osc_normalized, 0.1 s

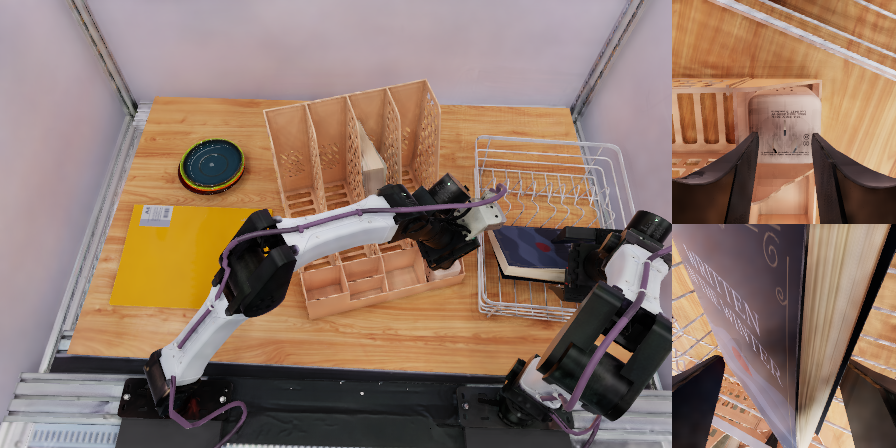R 257 -415 87, 45 -4 -89, -89 8 -45, 84. L 273 -195 87, 16 -58 -80, -96 -28 1, 35. Camera -189 -7 953, 52 3 -85, 3 -100 -2

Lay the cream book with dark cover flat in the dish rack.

[-0.021, 0.002, -0.012, -0.009, 0.054, 0.003, -1.00, 0.000, 0.000, 0.000, 0.000, 0.000, 0.000, 0.14]
